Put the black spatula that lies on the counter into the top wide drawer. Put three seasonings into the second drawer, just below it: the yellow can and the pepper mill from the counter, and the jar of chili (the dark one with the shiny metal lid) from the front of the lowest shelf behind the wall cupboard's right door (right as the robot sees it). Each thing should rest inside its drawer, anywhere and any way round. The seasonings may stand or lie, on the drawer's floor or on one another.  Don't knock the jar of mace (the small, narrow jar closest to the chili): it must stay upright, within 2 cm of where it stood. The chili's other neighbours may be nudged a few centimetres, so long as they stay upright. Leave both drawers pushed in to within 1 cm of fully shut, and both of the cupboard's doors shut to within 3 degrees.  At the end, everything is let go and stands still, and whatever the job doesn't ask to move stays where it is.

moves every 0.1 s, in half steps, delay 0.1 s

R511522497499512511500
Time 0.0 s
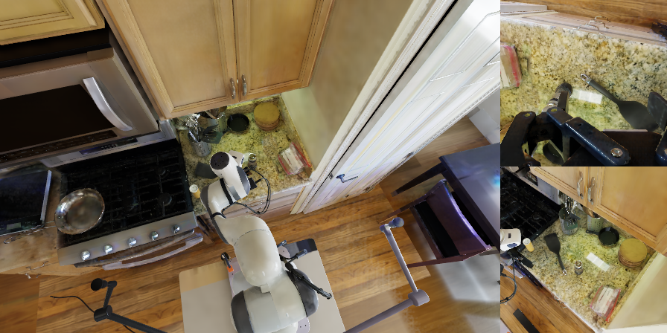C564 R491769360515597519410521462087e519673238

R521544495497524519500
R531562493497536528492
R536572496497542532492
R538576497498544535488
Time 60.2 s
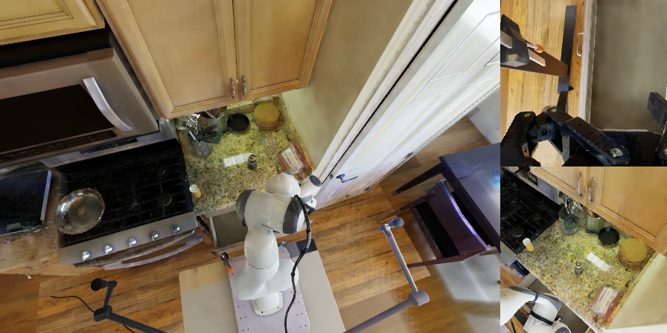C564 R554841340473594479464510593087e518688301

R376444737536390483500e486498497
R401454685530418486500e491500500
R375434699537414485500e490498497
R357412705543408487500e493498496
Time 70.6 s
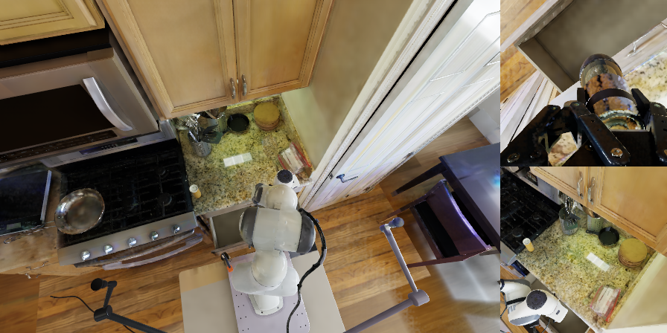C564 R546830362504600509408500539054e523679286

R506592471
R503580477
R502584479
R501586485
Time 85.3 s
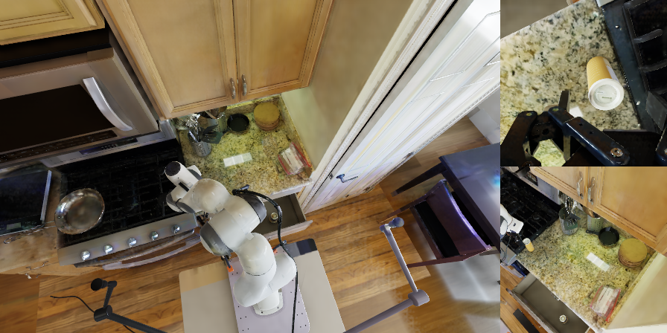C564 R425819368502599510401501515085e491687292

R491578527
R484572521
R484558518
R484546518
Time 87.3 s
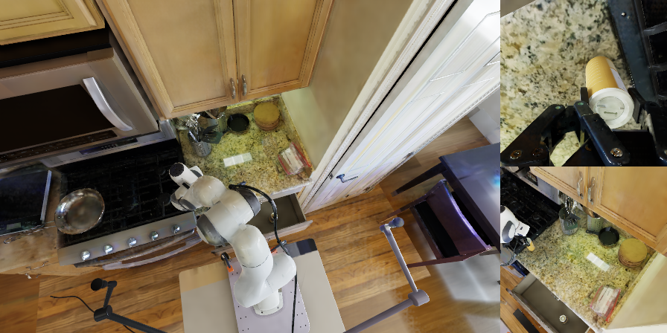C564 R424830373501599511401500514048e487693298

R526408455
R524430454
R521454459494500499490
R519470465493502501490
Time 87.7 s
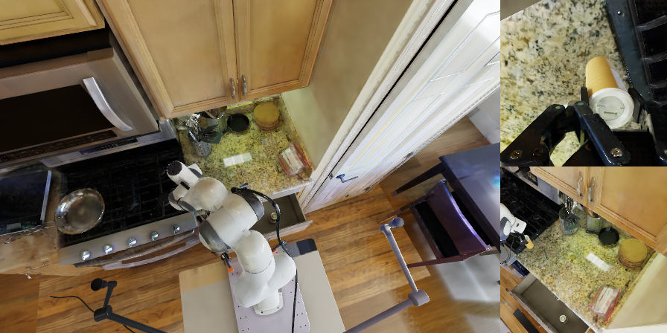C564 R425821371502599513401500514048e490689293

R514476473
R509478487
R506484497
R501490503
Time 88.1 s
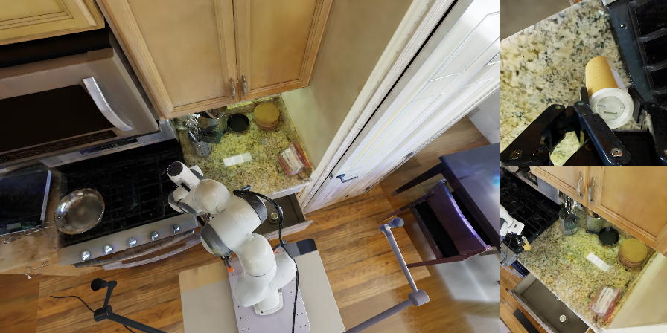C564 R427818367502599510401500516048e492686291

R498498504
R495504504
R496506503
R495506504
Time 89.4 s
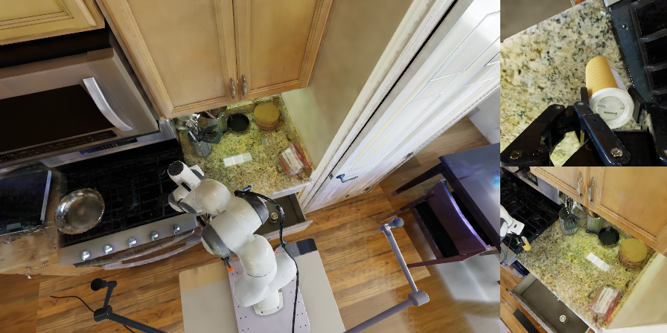C564 R427818367502599510401500515048e493686290

R583500487500506500490
R577496486502506501490
R585490479504506502490
R592484476504506500490
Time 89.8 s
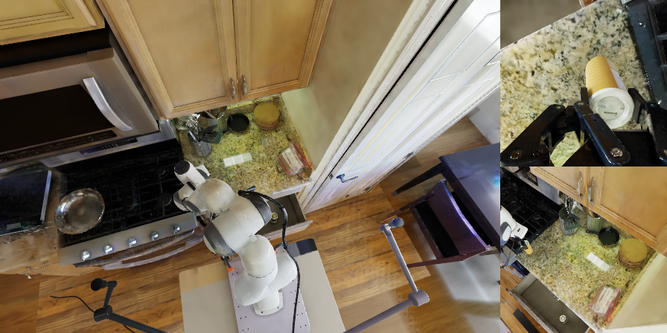C564 R435819367503600508402501517048e495685290

R602484470504506500490
R584484474505506503490
R586484473505506503490
R592484471505506503490
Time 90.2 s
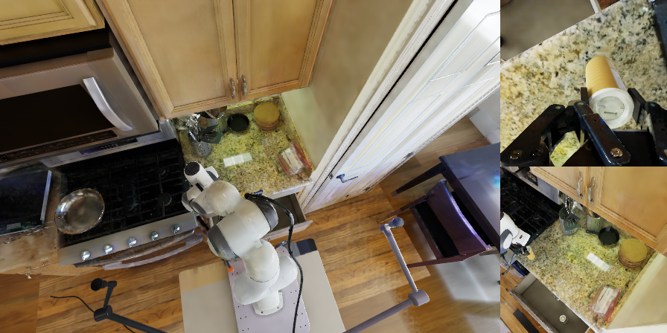C564 R447819366503600508402502521048e499682286

R602486470504508502490
R584486474505506503490
R585486475505506503490
R589486472506506501490
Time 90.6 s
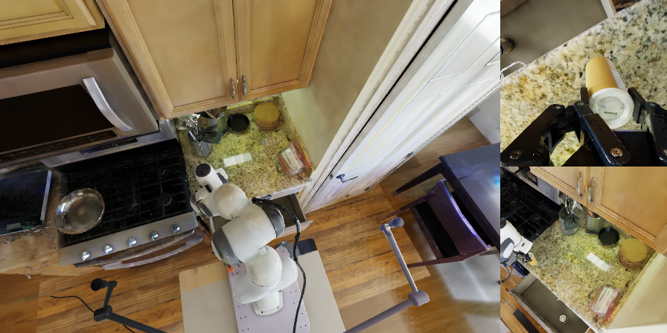C564 R459819364504600508403502524048e503679282

R599488471506506501490
R581488475505506503490
R584486474505506503490
R587486471505506503490
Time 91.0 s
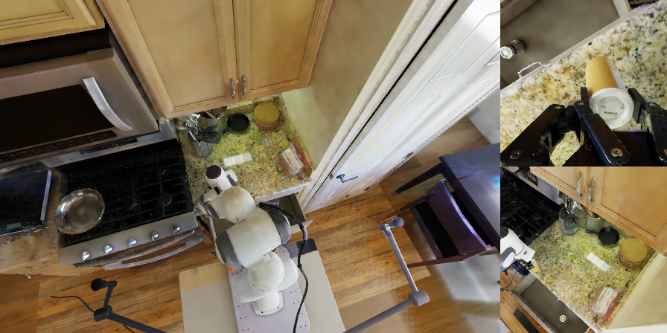C564 R471819361504600508404502528048e507677278

R597486470504506502490
R577488473504506500490
R580488472506506501490
R582488473506506501490
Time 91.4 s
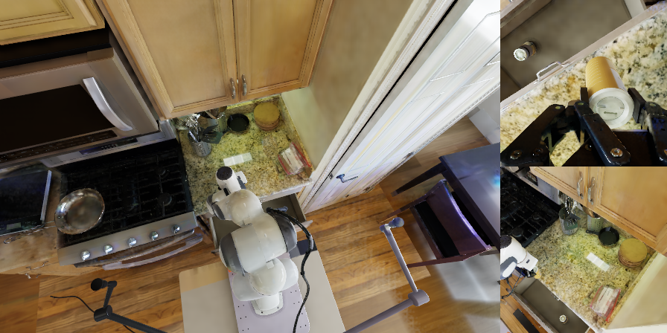C564 R482819360504600507405502530048e510675275

R594490470505506503490
R578488476505504503490
R579492474505506503490
R580498472506506501490
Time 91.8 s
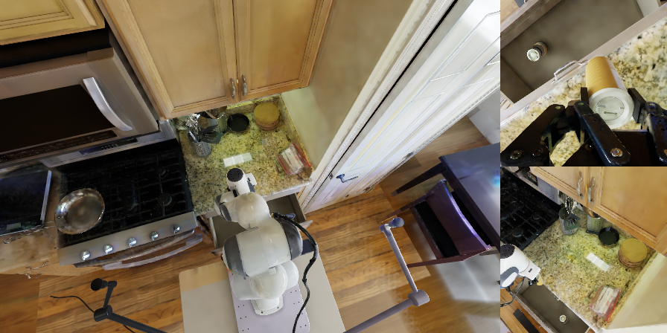C564 R494819358505600507406502533048e513674272

R591504469506506501490
R573502473506504501490
R570516474506504501490
R566530474506504501490
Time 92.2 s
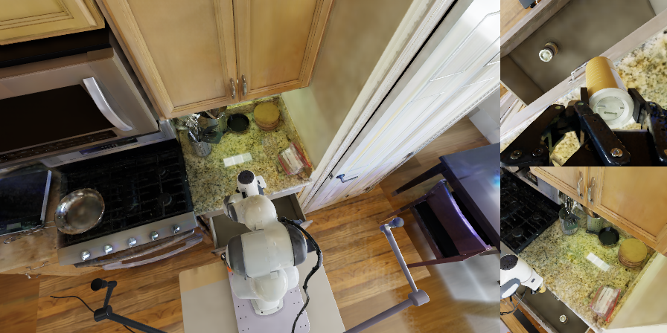C564 R505820355504600507407502537048e515674270

R572544470506504501490
R556538475
R545556478
R534570482503500499490
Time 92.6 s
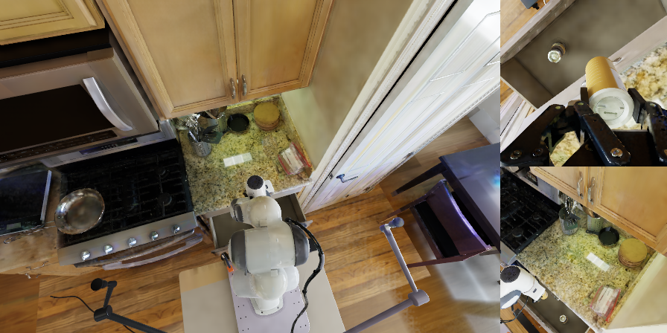C564 R514825352504600508408500539048e516675273

R531588480
R524574483
R519580485
R515584488
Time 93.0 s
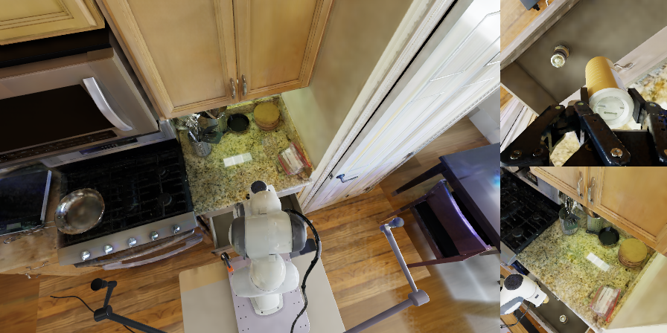C564 R517835350504600508409500540048e516678283

R512592490
R510574494
R507580495
R505584498
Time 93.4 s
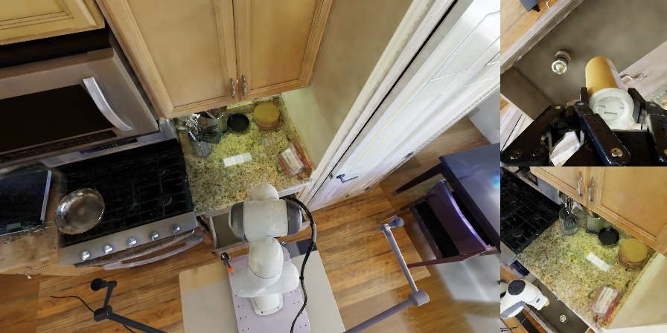C564 R519847348504600508408500540048e515684295

R504594497
R504576497
R501582498
R500586500
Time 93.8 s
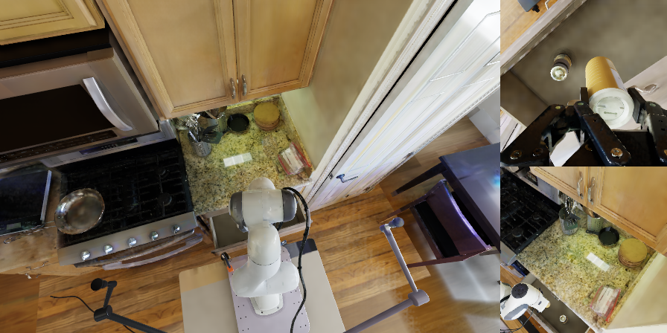C564 R519858347504600508408501540048e514693307

R499594502
R499574502
R497580501
R496584503
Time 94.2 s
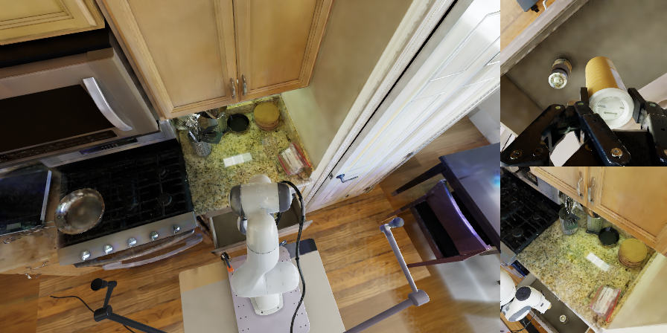C564 R520870346504600508408501539048e512704317

R494592503
R494574503
R492578503504504500490
R491582504504506500490
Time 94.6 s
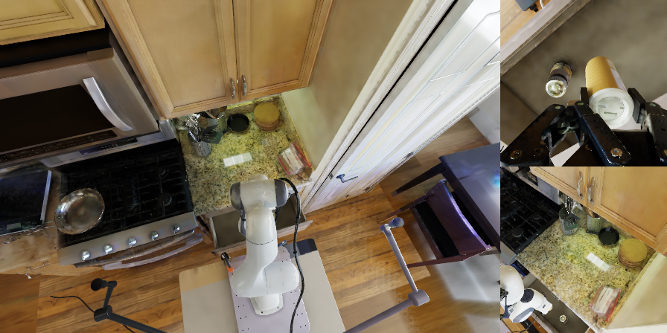C564 R521882346505600507407502537048e512716325

R490592506506506501490
R490572506506504501490
R491578504506504501490
R494582503504504500490
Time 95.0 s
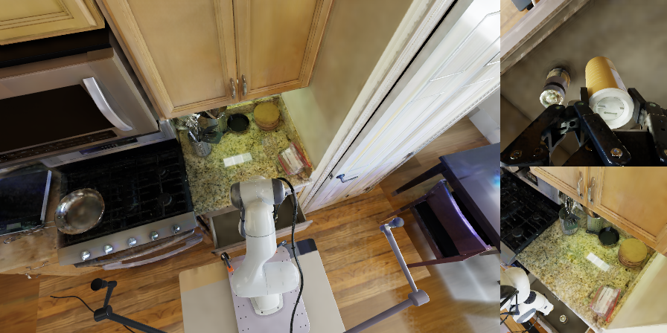C564 R520893346505600507407502537048e511728330

R493590505504506500490
R494572508506506501490
R494576508506506501490
R495582506506504501490
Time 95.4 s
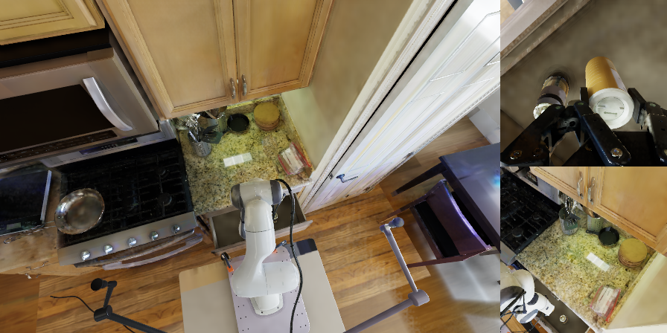C564 R520905346505600507407502538048e510740333

R495590506506504501490
R495570506506504501490
R495572506506504501490
R495568506506506501490
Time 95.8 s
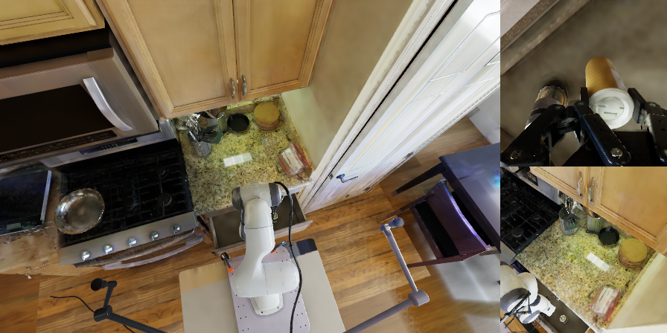C564 R520918346505600507407502537048e510753334

R495566509506506501490
R495560509506506501490
R495552509506504501490
R496536507506504501490
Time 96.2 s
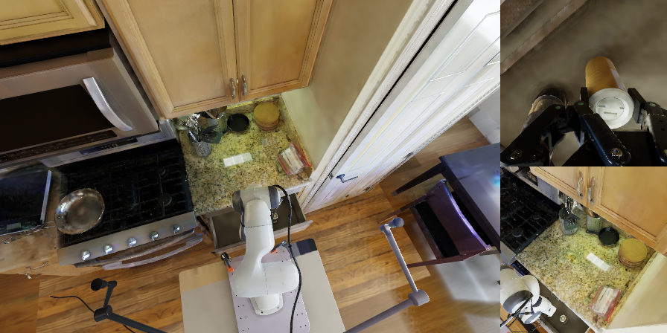C564 R520926346505600507407502538048e510761334

R496528507506504501490
R496520507506504501490
R495518506506504501490
R495516504504504502490
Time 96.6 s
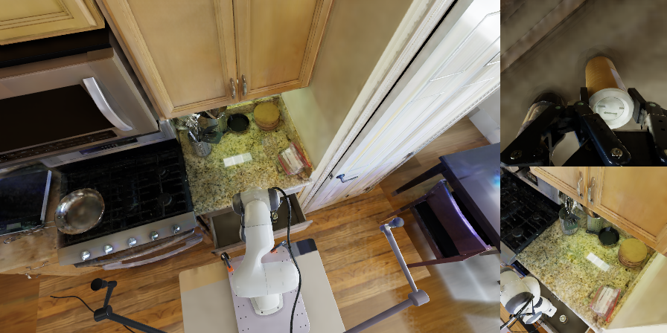C564 R520931346505600508407502538048e510766333

R495516504504506502490
R495516504504506502490
R496514503504506502490
R497508501504504502490
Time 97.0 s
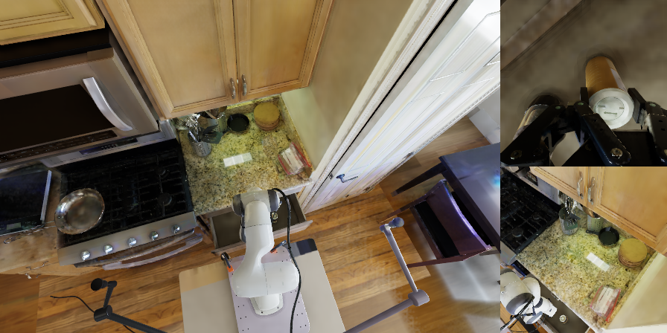C564 R520934346505600508407501538048e510769333

hold
hold
hold
R499502502502504501523
R499502502502504501523
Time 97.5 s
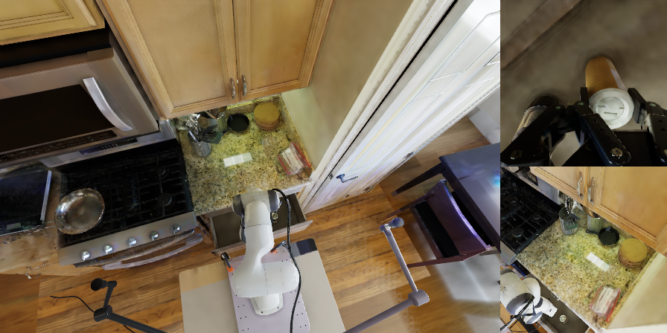C564 R520934346505600508408501538048e510769333

R499502502502504501523
R499502502502502501517
R498464499502500501509
R500428500
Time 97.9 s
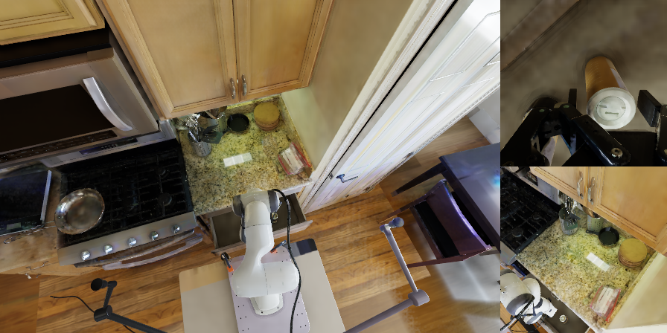C564 R520935347504599509408500540070e510769333

R499386497
R501354494
R503324490
R503354486494498499500
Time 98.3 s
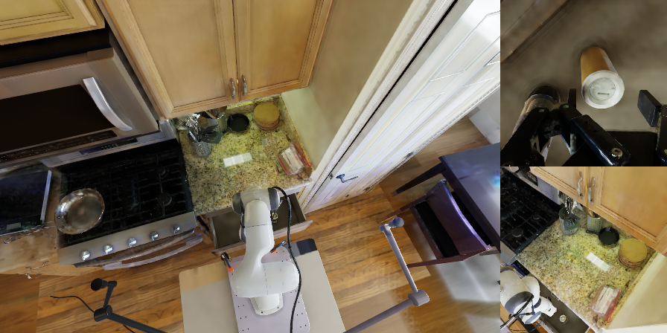C564 R519925349504599512409498540070e510762334

R505344478494498499500
R505336473492496498495
R507322470492496498495
R506354471492494498493
